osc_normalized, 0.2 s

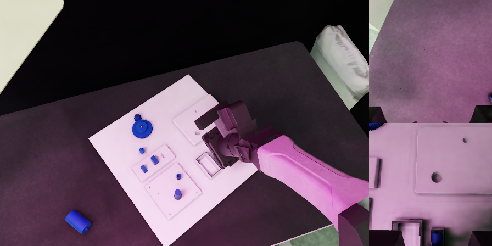R 375 -175 30, 45 20 -87, 36 -93 -3, 23. L 289 389 137, 40 14 -91, 33 -94 0, 32. Camera 144 8 757, 45 -15 -88, -31 -95 0

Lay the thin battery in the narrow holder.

[-0.008, 0.024, 0.134, 0.000, 0.002, 0.005, 0.38, 0.000, 0.000, 0.000, 0.000, 0.000, 0.000, 0.14]
